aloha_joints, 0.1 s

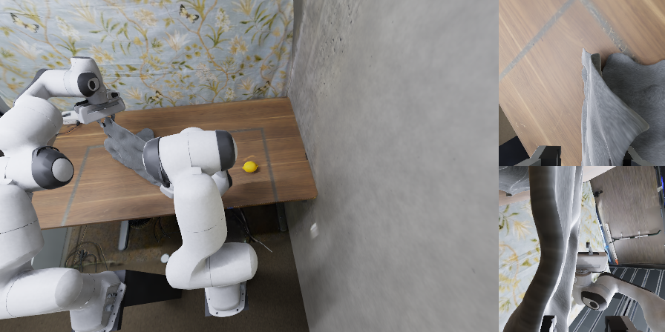R joints -2 30 7 -154 138 70 62, 440 -55 184, 67 66 33, -74 57 35, 33. L joints -1 50 -3 -55 8 83 -12, 696 232 254, -34 12 -93, 74 -58 -35, 33. Camera -70 -350 1016, 50 -6 -87, -14 -99 -1
[-0.024, 0.869, -0.048, -0.953, 0.131, 1.457, -0.215, 0.42, -0.026, 0.515, 0.123, -2.687, 2.411, 1.229, 1.073, 0.42]

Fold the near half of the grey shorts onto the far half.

[-0.001, 0.816, -0.059, -0.966, 0.107, 1.463, -0.203, 0.64, -0.034, 0.543, 0.062, -2.722, 2.314, 1.162, 0.980, 0.64]
